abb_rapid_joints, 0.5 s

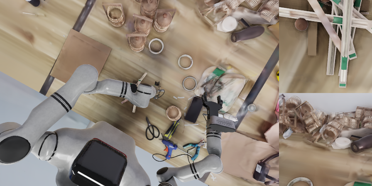R joints 1 122 -55 -96 -128 -66 127, 429 -332 197, 79 20 -58, 25 -97 1, 66. L joints -73 -121 141 56 125 57 -16, 328 -92 81, 17 -26 -95, 89 46 3, 24. Camera 295 20 961, -5 -3 -100, 50 -86 0
T_ROB_R: MoveAbsJ [0.6,121.7,-54.8,-96.1,-127.9,-65.9,126.5], vmax, fine, tool0;
T_ROB_R: g_MoveTo 65.6;
T_ROB_L: MoveAbsJ [-73.3,-120.5,140.9,56.2,125.0,57.5,-16.1], vmax, fine, tool0;
T_ROB_L: g_MoveTo 23.5;

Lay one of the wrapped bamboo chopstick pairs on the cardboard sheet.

T_ROB_L: MoveAbsJ [-69.2,-126.7,147.7,41.7,121.8,42.9,-10.5], vmax, fine, tool0;
T_ROB_L: g_MoveTo 22.6;
